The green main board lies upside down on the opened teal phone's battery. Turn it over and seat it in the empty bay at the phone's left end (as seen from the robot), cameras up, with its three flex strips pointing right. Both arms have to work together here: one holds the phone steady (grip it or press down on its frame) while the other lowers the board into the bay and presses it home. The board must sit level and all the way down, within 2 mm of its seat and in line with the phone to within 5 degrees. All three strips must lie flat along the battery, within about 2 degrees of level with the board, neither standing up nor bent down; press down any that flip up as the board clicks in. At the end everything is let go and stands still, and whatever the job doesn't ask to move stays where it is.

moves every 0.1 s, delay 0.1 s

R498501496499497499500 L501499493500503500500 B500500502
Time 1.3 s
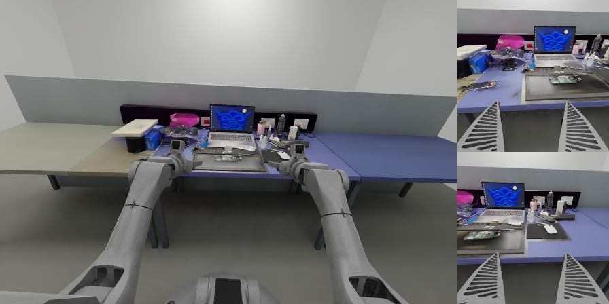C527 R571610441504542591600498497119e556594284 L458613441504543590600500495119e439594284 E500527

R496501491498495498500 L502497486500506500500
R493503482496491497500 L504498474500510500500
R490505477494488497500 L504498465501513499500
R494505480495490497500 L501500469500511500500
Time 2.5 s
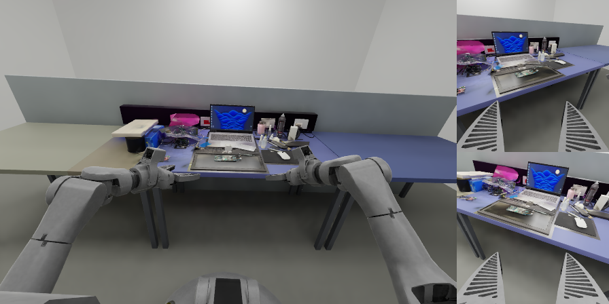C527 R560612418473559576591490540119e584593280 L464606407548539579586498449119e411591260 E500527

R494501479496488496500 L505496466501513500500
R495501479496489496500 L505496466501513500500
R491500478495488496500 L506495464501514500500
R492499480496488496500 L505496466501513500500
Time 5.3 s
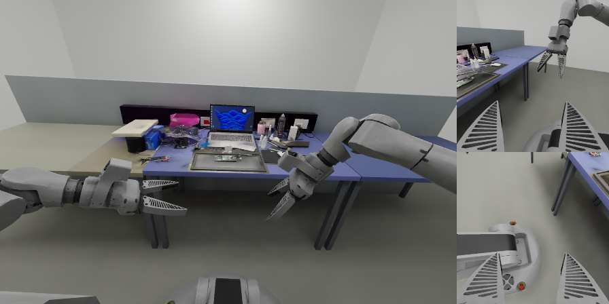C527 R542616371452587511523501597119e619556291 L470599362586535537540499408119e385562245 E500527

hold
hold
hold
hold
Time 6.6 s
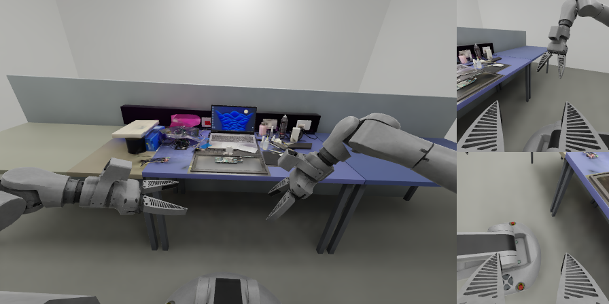C527 R541615371452587512524500597119e617555290 L469598361586535537540499408119e383562245 E500527

B521493506
B521493505
B521493505
B521492505
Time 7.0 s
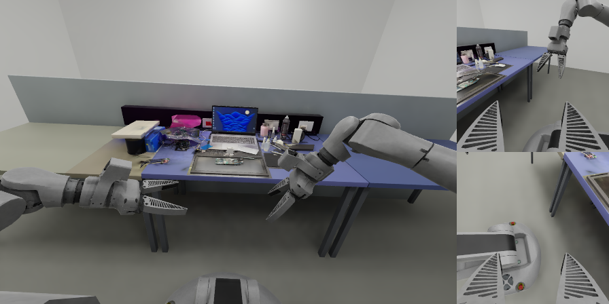C527 R546617375452587511523500597119e623557294 L474599365586535537540499408119e388563248 E500527

B521492505
B521492505
B521493505
B521493505
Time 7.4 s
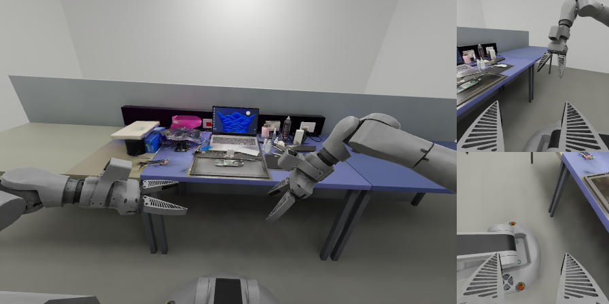C528 R541616372452587512524500597119e618556291 L469599362586535537540499408119e384562245 E500527

B521493506
B521493506
B521493506
B521492505
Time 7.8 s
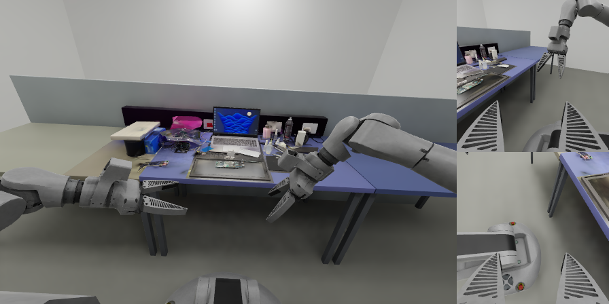C527 R542619371452587511523500597119e619560290 L470602361586535538540499408119e385566244 E500527

B521492505
B521492505
B521493505
B521493505
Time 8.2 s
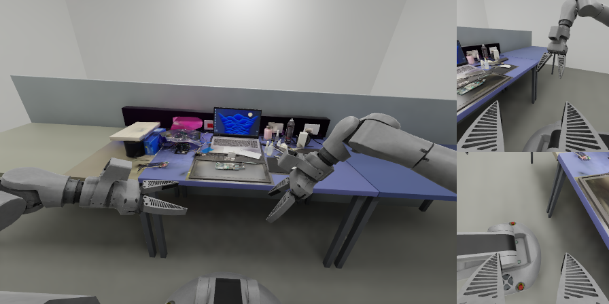C527 R542616372452587511523500597119e620556292 L470598362586535538541499409119e386562245 E500527

B521493505
B521493505
B521493506
B521492506
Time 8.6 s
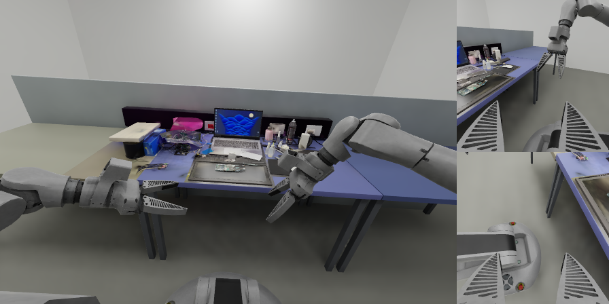C527 R544614373452587511522500597119e622555293 L472597362586535538541499409119e388561245 E500527

B521492505
B521492505
B521493505
B521493505
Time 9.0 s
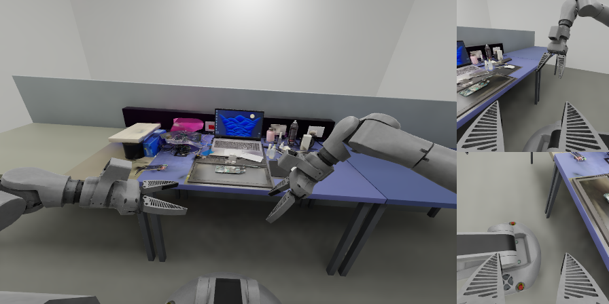C527 R538618368452587511523500597119e616558288 L466601358586535538541499409119e382564241 E500527

B520493506
B520493505
B520492505
B521492505
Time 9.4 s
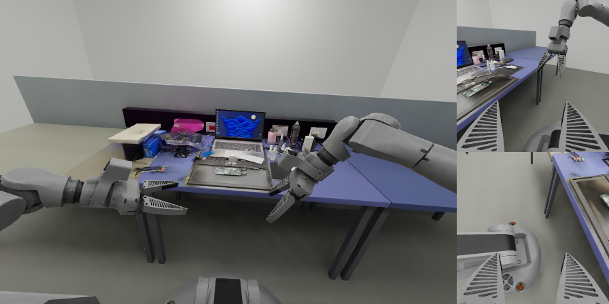C527 R542613373452587511522500598119e620553293 L471596362585535539541499409119e387560245 E500527

B521492505
B521493506
B521493506
B521493506
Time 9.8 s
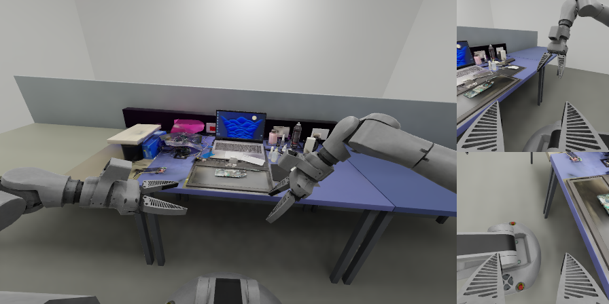C527 R541615372452587511523500597119e618555291 L469598362586535538540499409119e384561245 E500527

B521493505
B521492505
B521492505
B521492505
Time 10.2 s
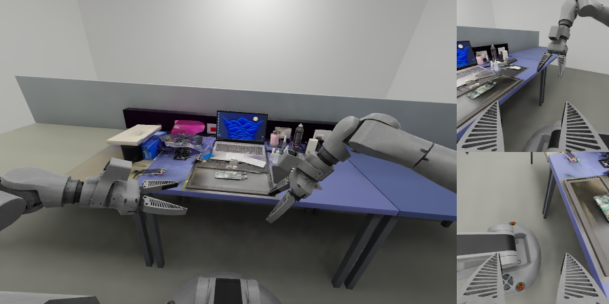C527 R543617373452587511523500597119e620557292 L471600363586535538540499408119e386563246 E500527

B521493505
B521493505
B521493505
B521493506
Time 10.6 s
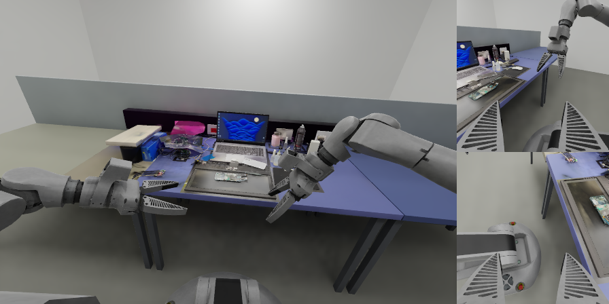C528 R541616373452587511523500597119e618556292 L469598363586535537540499408119e384562246 E500527

B520492505
B520492505
B520492505
B521493505
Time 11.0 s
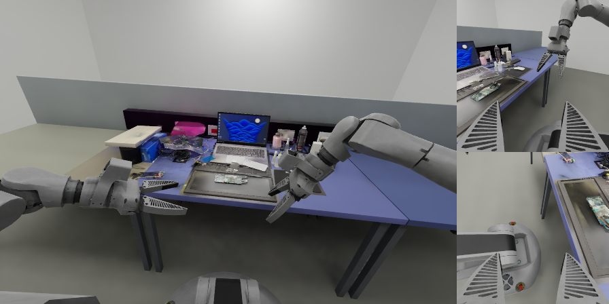C527 R541615371452587511523500597119e619556291 L470598361586535538540499409119e384562244 E500527

B521493506
B521493506
B521493506
B521492505
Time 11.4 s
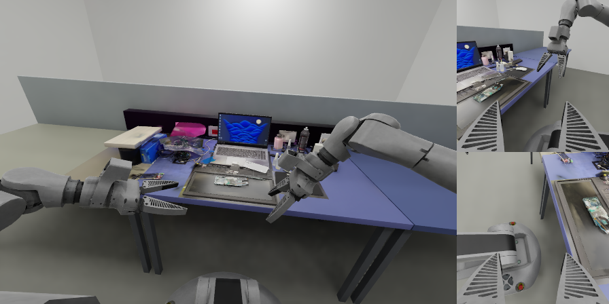C527 R542615373452587511522500597119e620555293 L471598363586535538541499409119e386561245 E500527

B521492505
B521492505
B521492505
B521493505
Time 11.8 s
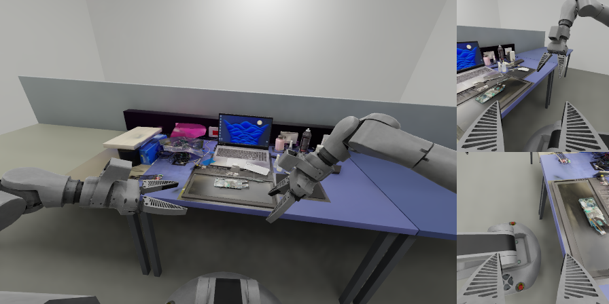C527 R541616373452587511523500597119e619556293 L469598363586535538541499409119e385562245 E500527

B520493505
B520493506
B520493506
B520492505
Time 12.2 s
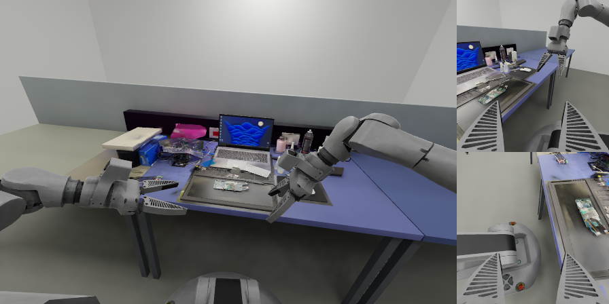C527 R543616373452587511523500597119e620556292 L471598363586535538540499408119e385562246 E500527

B521492505
B521492505
B521492505
B521493505
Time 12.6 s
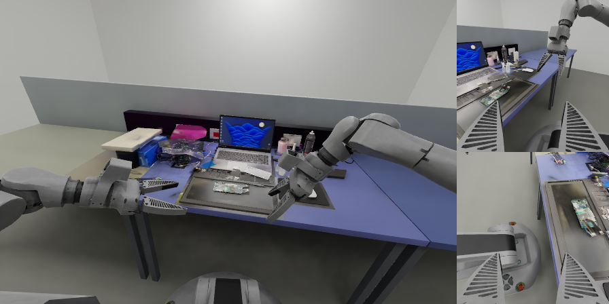C527 R543617371452587511523500597119e621557290 L472600361586535538541499409119e387564244 E500527

B521493506
B521493506
B521493505
B521492505
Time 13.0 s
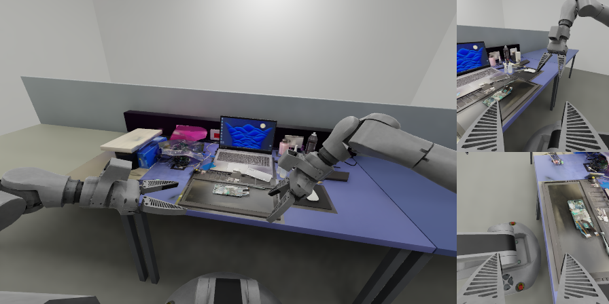C528 R541615375452587511522500597119e618555294 L469598364586535538541499409119e384561246 E500527

B520492505
B520492505
B520492506
B520493505
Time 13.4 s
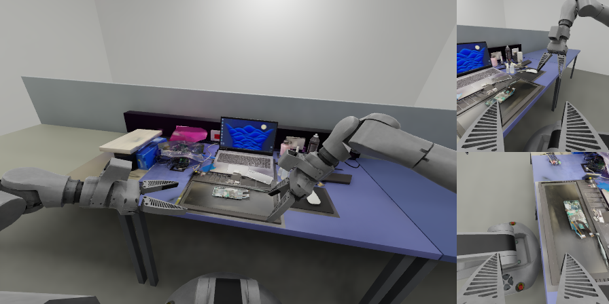C527 R542616374452587511523500597119e620557294 L470599363586535538541499409119e386563246 E500527

B521493505
B521493505
B521492505
B521492506
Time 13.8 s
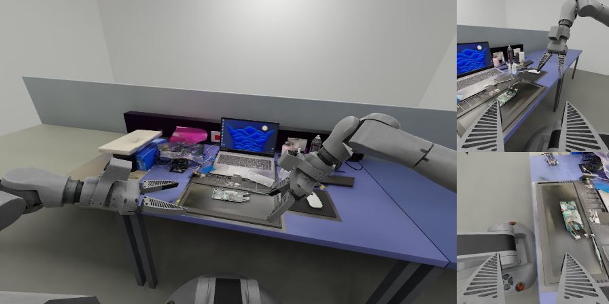C527 R542615372452587512524500597119e618556291 L470598362586535537540499408119e384562246 E500527

B521492506
B521492505
B520493505
B520493505
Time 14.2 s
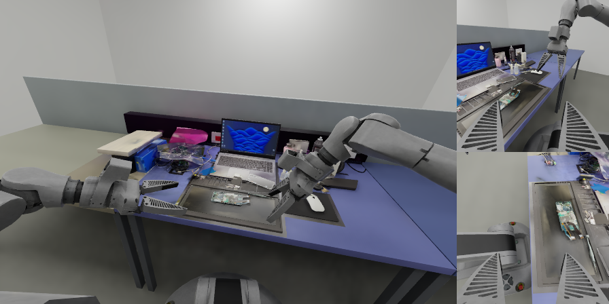C527 R542616373452587511523500597119e619557293 L470599363586535538541499409119e385563246 E500527

B520493505
B520492506
B521492505
B521492505
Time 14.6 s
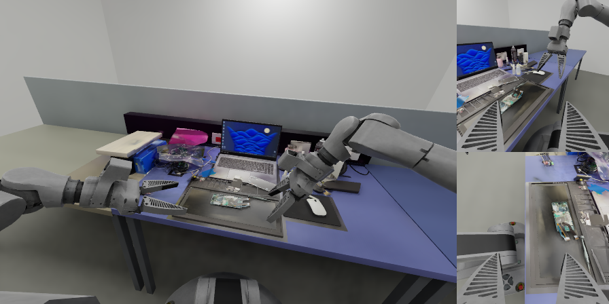C527 R537616370452587511522500598119e615556290 L465598359585535539541499409119e381562241 E500527

B521492505
B521493505
B521493506
B520493506
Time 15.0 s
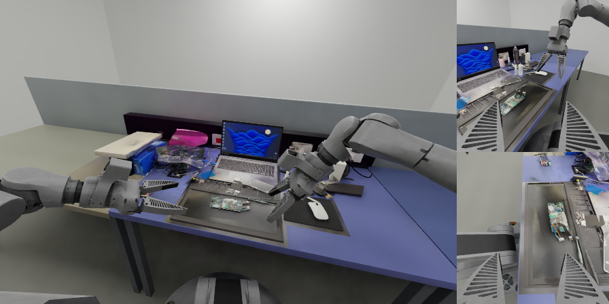C528 R542615370452587511523500597119e619555290 L470597360586535538541499409119e385561243 E500527

B520492505
B520492505
B520492505
B521492505
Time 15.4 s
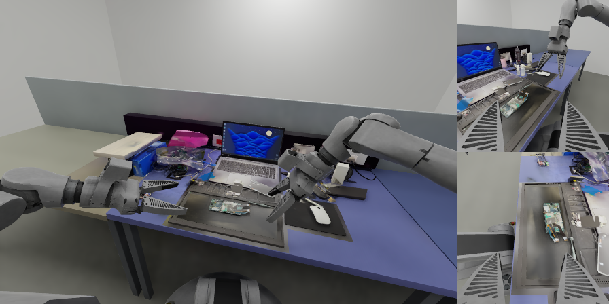C526 R538618371452587512524500597119e615558289 L466601361586535537539499408119e380564245 E500527

B521493505
B521493505
B521493506
B520493506
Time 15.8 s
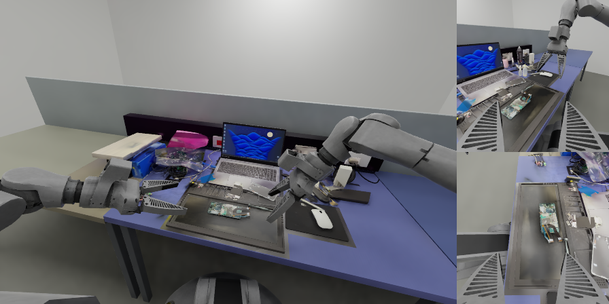C527 R541616371452587511523500597119e618556290 L469599361586535537540499408119e384562245 E500527

B520492506
B520492505
B520492505
B521492505
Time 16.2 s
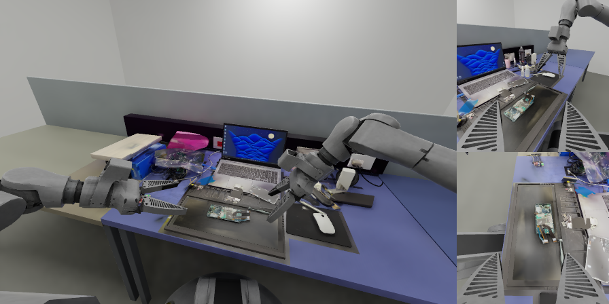C527 R542619377452587511523500597119e620559296 L471601367586535538540499408119e385565250 E500527

B521492505
B521493505
B521493505
B520493505
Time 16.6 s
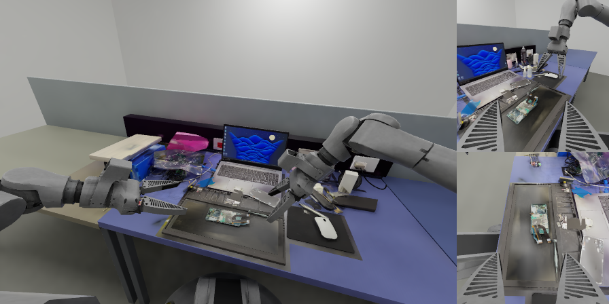C527 R546615376452587511523500597119e624556295 L475598365586535538541499409119e390562248 E500527

B520493505
B520493506
B520493506
B521493505
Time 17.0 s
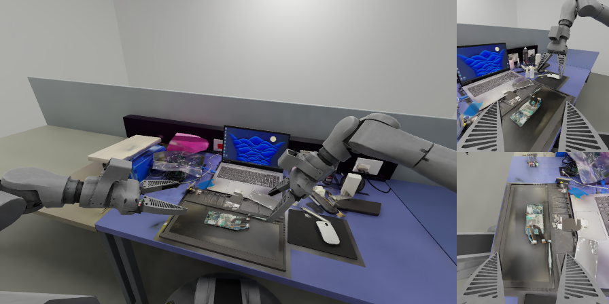C527 R543615373452587511522500597119e621555293 L471597362586535538541499409119e387561245 E500527

B521493505
B521493505
B516494504
B511495503
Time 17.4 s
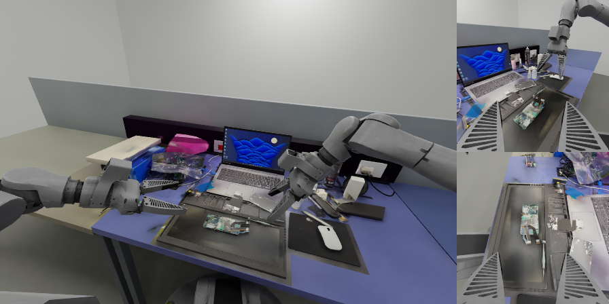C527 R542615373452587512524500597119e618555291 L470598363586535537540499408119e384561246 E500527

B506497501
hold
hold
hold
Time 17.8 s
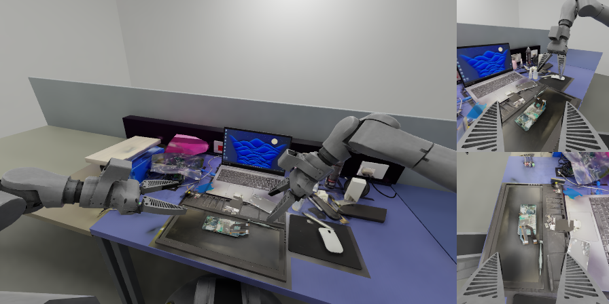C527 R540617371452587511523500597119e617558291 L468600360586535538541499409119e383564243 E500527

hold
R493504501500499497489
R486507501499498495489
R474510501498497491483
R468512503499497488489
R468507504499497490495e471484535
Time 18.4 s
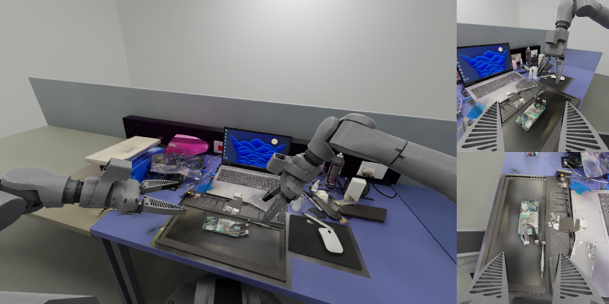C527 R532624371463593507519500598093e609557300 L468600360586535538541499409119e383564243 E500527

R468507504499497490489e469479535
R469505511501498488488
R464506508500497488495
R464510506499496488492
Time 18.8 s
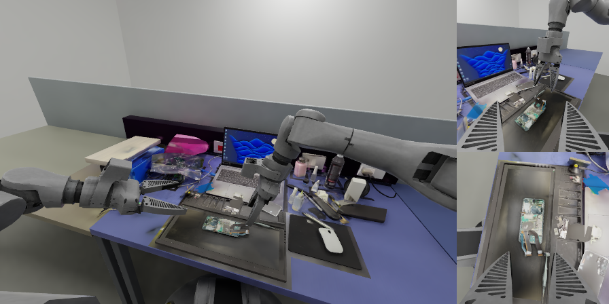C527 R522628372476597504516500599081e596552312 L468600360586535538541499409119e383564243 E500527

R464511504499496488491e443479527
R467509503499497489500e445478522
R478501507501498493500
R483504504501498495500
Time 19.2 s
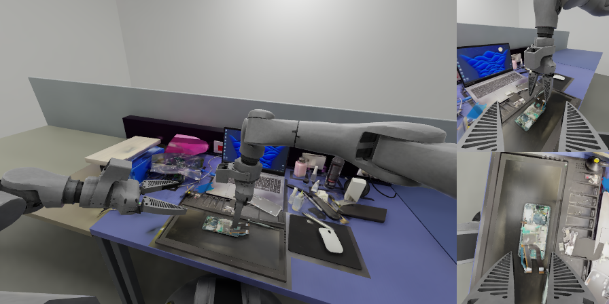C527 R509633373492600501511500599071e575546322 L468600360586535538541499409119e383564243 E500527

R487510501499499495500
R487511500499499495500e473491504
R488508501500499497500e478490503
R489503505501498498500
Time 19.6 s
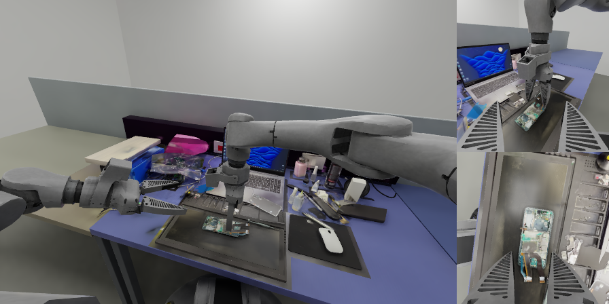C527 R506638373498600499510501599071e566544323 L468600360586535538541499409119e383564243 E500527

R494504502
R496506499
R498507499
R499509499e495497500
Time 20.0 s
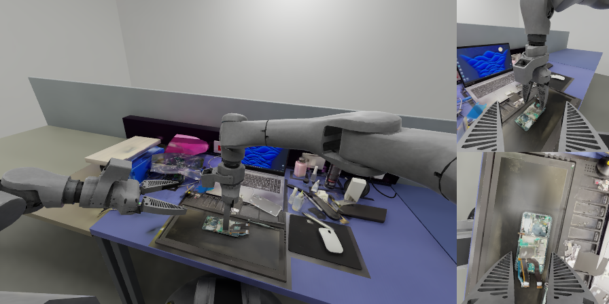C527 R504639374499600500509500600071e563543324 L468600360586535538541499409119e383564243 E500527

R499508500e496496501
R498502503
R499502501
hold
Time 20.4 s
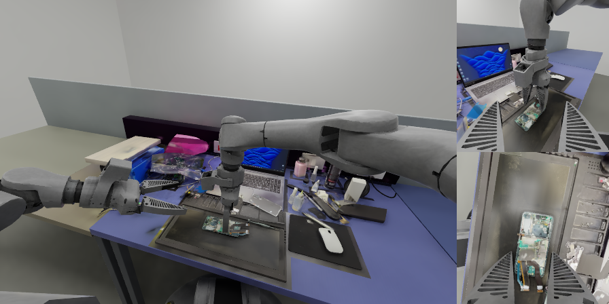C527 R503642374499600500509500600071e562543324 L468600360586535538541499409119e383564243 E500527

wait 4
R500503499
R501506499500499499500
R501505499
R500505499
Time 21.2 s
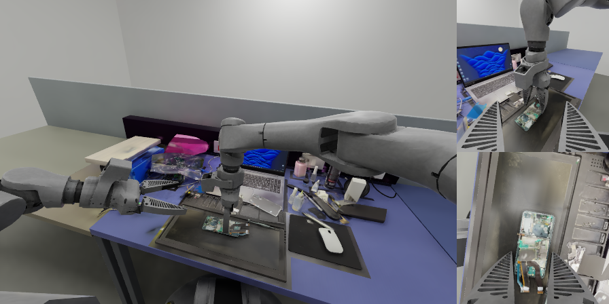C527 R504643374500600500508500600071e562544323 L468600360586535538541499409119e383564243 E500527

R501506501
R501505501
R501503501
R500503501e500495501
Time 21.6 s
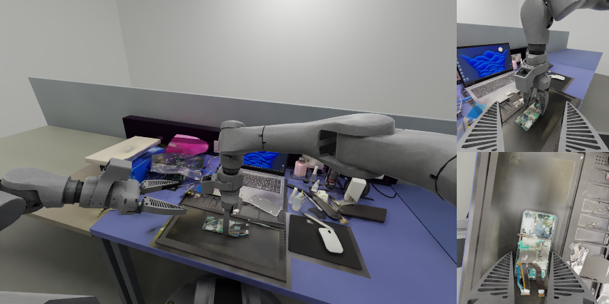C527 R504645373500600500508500600071e561544323 L468600360586535538541499409119e383564243 E500527

R500502501e500494501
R500500500
R500500500
hold
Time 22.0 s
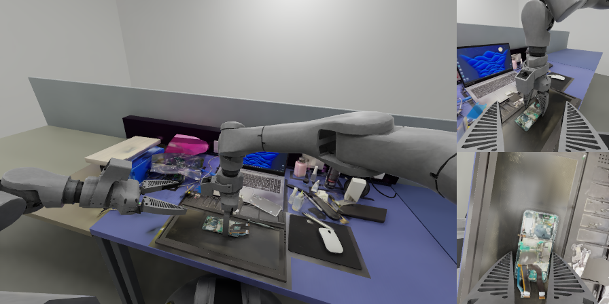C527 R504646373500600500507500600071e562543323 L468600360586535538541499409119e383564243 E500527

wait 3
R501498501
R502498502
R501498502499500500495
R501498502500500500495
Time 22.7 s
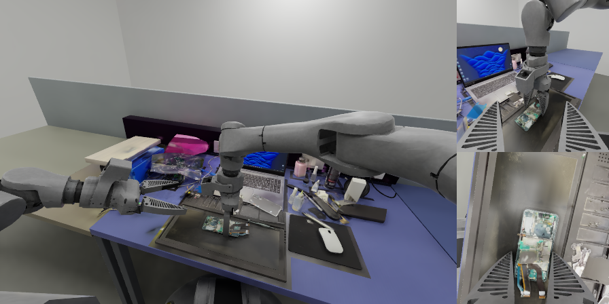C527 R504646373500600500508500600070e562543323 L468600360586535538541499409119e383564243 E500527

R499498502500500500495
R499499501500500500495
R500499501500500500495
R500499501501499500495
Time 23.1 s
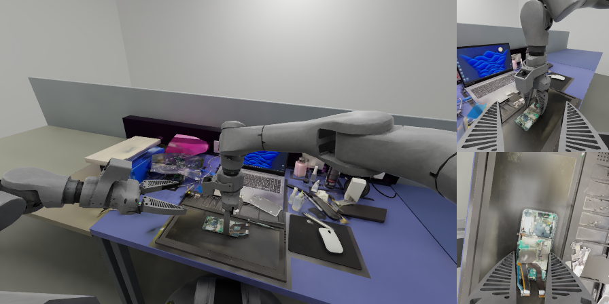C527 R504646373500600499508501600060e561543323 L468600360586535538541499409119e383564243 E500527

R500499501501499500495
R500499502500500500495
R500499502500500500495
R500500500500500500495
